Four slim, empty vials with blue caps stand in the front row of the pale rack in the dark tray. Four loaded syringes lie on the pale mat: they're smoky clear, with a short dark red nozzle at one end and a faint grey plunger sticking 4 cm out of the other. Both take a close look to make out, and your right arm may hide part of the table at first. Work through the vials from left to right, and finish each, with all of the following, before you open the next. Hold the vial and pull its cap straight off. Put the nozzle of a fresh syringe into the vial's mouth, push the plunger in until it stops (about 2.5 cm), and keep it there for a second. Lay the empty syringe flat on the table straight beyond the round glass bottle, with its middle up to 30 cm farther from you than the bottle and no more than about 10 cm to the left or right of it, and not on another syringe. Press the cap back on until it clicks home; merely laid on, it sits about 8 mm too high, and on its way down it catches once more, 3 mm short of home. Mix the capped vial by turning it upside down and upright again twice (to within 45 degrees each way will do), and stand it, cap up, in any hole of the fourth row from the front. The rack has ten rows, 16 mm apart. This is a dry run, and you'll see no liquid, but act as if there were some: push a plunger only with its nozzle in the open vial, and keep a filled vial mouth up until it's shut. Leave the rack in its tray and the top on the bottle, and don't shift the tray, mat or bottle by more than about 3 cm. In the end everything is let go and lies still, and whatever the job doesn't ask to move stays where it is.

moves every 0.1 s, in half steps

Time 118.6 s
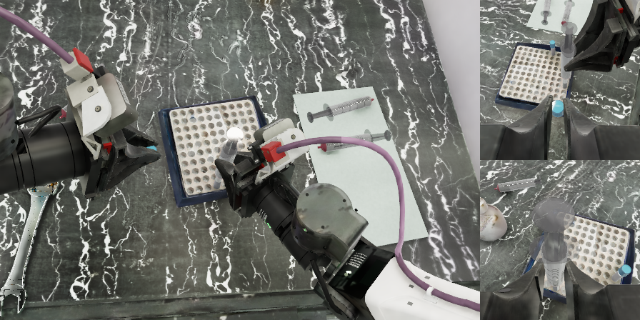C565 R515640312444518581582499557021 L492618305586529543544500410014

R498486502504500504490
R498488502506500504490
R498488502504500504490
R498488502504500504490
R498488502504500504490
R498488502504500504490
R498490502
R500492502
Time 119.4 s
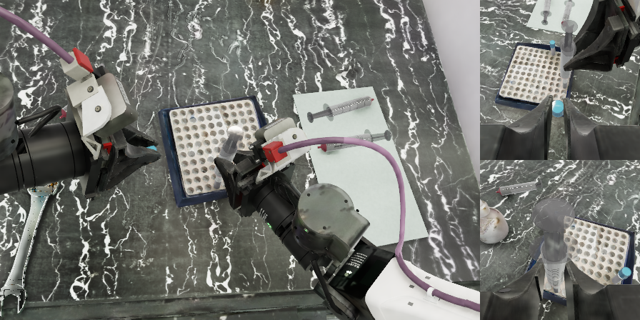C565 R515639312444517581582500557021 L492618305586529543544500410014

R500496500
hold
hold
hold
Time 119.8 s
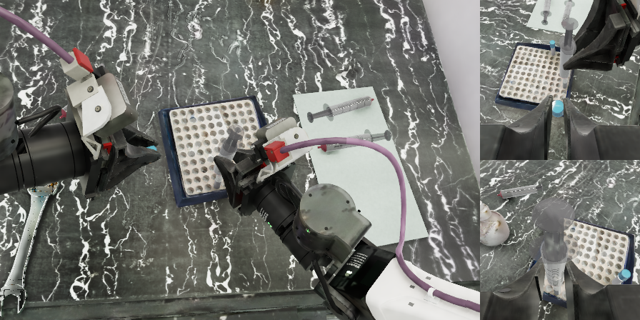C565 R515638312444516581582500557021 L492618305586529543544500410014

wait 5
R500510500
R500516500496500496490
R500526502494500494490
R498532502492500492490
R498534502492500492490
